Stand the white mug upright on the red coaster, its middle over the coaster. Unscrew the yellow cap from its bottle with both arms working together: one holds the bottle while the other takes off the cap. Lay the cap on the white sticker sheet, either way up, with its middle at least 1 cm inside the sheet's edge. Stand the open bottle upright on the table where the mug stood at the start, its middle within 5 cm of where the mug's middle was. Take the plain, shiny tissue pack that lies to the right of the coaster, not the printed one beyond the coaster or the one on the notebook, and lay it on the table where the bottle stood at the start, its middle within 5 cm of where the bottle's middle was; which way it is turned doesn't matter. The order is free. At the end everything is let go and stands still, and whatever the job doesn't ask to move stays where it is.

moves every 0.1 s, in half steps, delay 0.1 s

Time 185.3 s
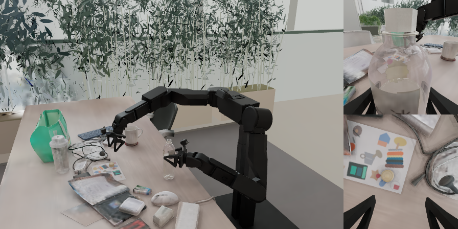C520 R416695655468593479445500583073e485627716 L494685613405500531531500595060e606716574

R516444614496552494507 L479458531501504503490
R516446612498552495505 L465456555502506507490
R512444617497554497507 L449458585503510510490
R509454624497554497505 L439462594503510510490
R509476630498554495506e523502572 L435466595503510510490
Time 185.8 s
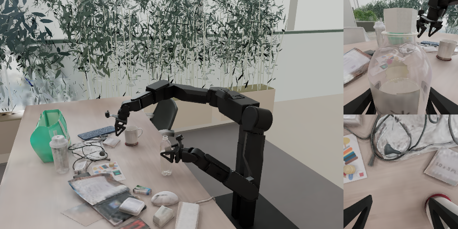C520 R418685687466594496493502600083e489623738 L488684624406505535535500594060e596717579

R508488634498556495500e521510566 L435470595503510508490
R506506631495554496500 L435470595502508507490
R512528634497552492500 L434468597502508507490
R511542635498552493500 L435464599503510508490
R505544635498552495500 L434466597503510508490
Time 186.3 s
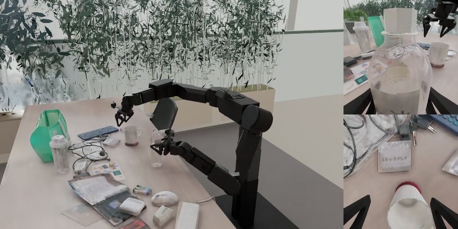C520 R420684719471595510539503592087e494625753 L474684647409504542542499591060e578717592

R503552639498552493500 L433468594502510507490
R506554644498552493500 L434468597502510507490
R507548636500550496500e512542529 L438468592502508507490
R508544628500548496500e511540521 L443468589502508507490e417450532
R506536595497536497500 L459484561502506507490e439456508
